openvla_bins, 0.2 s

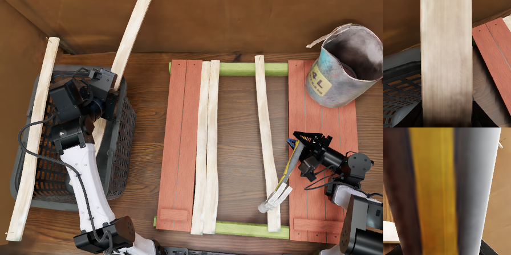R 312 33 952, -82 -52 25, 18 -64 -75, 35. L -234 -103 905, 22 -50 84, 92 38 -2, 35. Camera 1128, -13 -26 -96

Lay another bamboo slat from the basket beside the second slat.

128 128 128 128 128 128 0 147 129 117 120 119 136 0
